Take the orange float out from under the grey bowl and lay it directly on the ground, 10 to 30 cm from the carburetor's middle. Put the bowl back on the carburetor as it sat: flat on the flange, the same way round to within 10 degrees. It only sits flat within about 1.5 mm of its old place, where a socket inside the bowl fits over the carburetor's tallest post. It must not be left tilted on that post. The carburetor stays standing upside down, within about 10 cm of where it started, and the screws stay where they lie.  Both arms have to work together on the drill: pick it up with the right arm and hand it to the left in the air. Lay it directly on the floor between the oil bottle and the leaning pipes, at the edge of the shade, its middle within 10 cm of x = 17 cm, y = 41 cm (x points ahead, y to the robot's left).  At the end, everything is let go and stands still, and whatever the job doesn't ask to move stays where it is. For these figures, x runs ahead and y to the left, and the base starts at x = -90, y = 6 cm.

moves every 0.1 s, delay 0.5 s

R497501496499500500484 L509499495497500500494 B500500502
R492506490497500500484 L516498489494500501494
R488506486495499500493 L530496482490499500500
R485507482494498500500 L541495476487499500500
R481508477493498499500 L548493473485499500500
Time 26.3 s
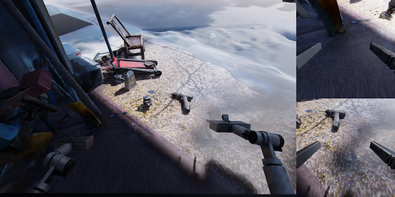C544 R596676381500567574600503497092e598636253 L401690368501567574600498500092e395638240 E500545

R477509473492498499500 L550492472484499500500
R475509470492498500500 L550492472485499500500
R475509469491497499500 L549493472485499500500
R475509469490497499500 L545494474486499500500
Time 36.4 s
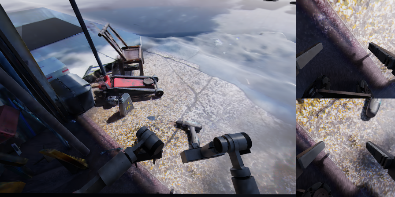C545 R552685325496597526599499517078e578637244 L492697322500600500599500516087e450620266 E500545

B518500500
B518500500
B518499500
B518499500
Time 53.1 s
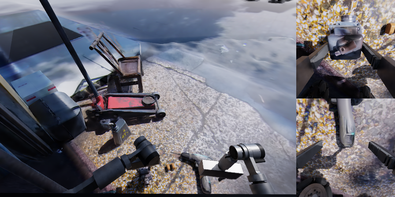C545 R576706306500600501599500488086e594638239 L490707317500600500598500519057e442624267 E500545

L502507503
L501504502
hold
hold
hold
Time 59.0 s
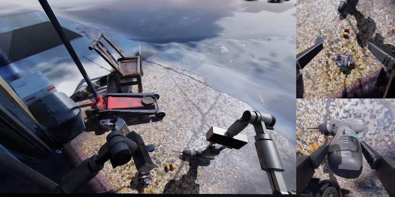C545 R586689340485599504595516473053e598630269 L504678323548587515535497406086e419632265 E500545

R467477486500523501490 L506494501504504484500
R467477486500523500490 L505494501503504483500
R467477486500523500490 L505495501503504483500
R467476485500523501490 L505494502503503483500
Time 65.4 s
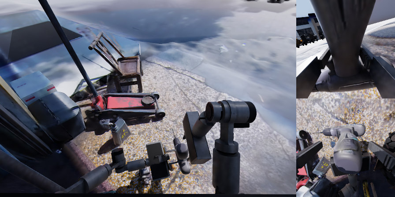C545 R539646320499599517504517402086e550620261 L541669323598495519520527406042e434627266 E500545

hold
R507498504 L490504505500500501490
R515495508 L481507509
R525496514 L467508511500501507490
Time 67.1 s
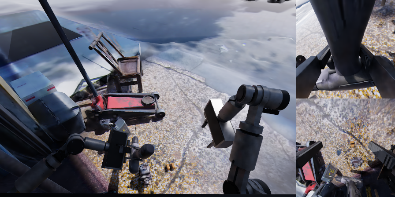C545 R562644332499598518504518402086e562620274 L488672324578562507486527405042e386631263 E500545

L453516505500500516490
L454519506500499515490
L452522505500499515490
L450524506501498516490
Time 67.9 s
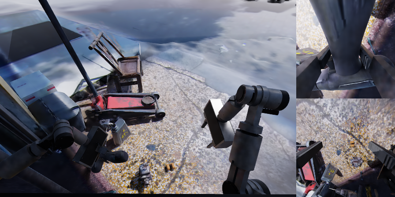C545 R562644332499598518504518402086e561620274 L442685325530595503470512405042e372621273 E500545

L459528505500499512490
L462531504501499510490
L466536503501499508490
L470540503500499506490
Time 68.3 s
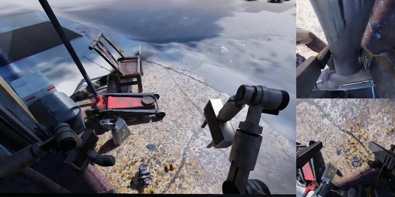C545 R562644332499598518504518402086e561620274 L423694327509600503469506405042e369619273 E500545

L475541502500499504490
L482540502
L489530502
L494521501
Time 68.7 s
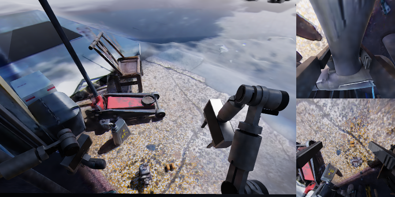C545 R561644332499598517504518402086e560620273 L404710329490599504469501405042e369620272 E500545

L497516502
L499514502
L499513501
L499512502
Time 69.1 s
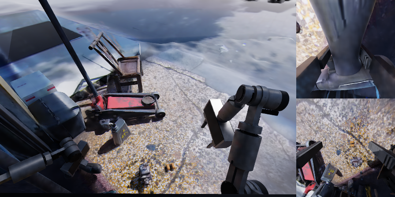C545 R561644332499598517504517402086e560620273 L395726328487599503470499405042e372622271 E500545

L499507502
L499501502
L499500502
hold
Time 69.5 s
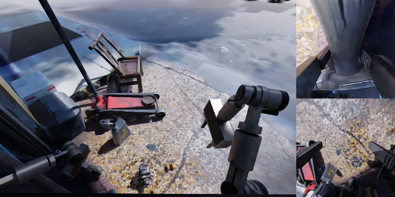C545 R561644332499598517504517402086e560620273 L395732329487599503470499405042e374623271 E500545

L499500502
L499499502
hold
hold
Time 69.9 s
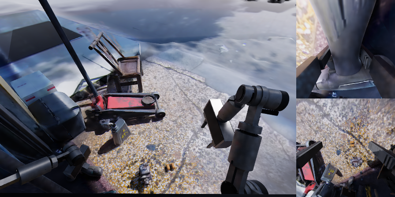C545 R561644332499598517504517402086e560620273 L395734329487599503470499405042e376624271 E500545

L500501500500500501539
L500500500500500501539
L499500500500500500532
L500501499500500500519
L500500500500500500506
L500500499
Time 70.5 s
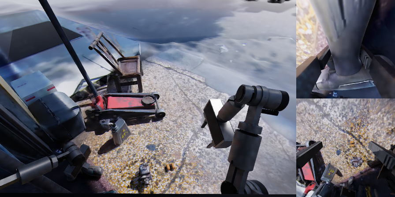C545 R561644332499598517504517402086e560620273 L395734329487599504470500405045e376624271 E500545

hold
hold
L501491500
L503482499
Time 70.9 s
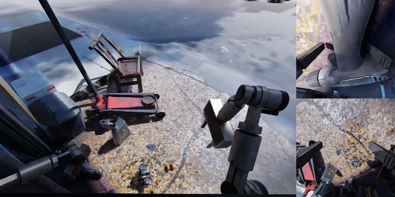C545 R561644332499598517504517402086e560620273 L395734330486599504470500405079e376623271 E500545

L504467498
L505456498
L505454498
L505454497
L504466498
L502478499
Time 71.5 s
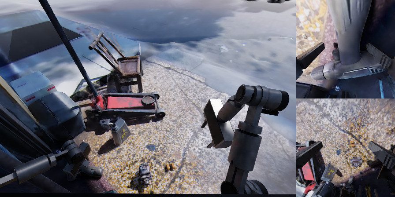C545 R561644332499598517504517402086e560620273 L396727330487599505470500405079e373622271 E500545

L501489500
L500498500
hold
hold
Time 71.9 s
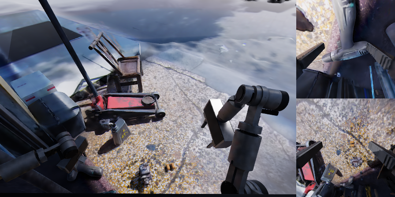C545 R561644332499598517504517402086e560620273 L399708329487599504469500405079e367619271 E500545

hold
hold
hold
hold
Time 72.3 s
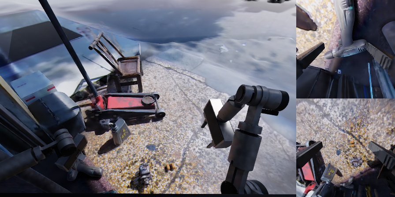C545 R561644332499598517504517402086e560620273 L400704328487599504469500405079e366618271 E500545

hold
hold
hold
hold
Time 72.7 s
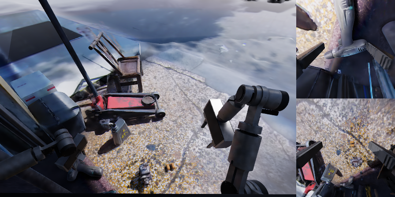C545 R561644332499598517504517402086e560620273 L399704328486599504469500405079e366618271 E500545

hold
hold
hold
hold
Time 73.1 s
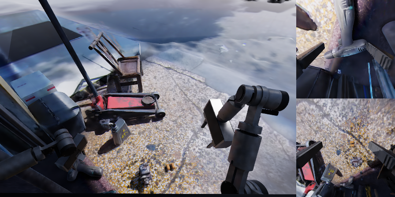C545 R561644332499598517504517402086e560620273 L399704328486599504469500405079e366618271 E500545

done
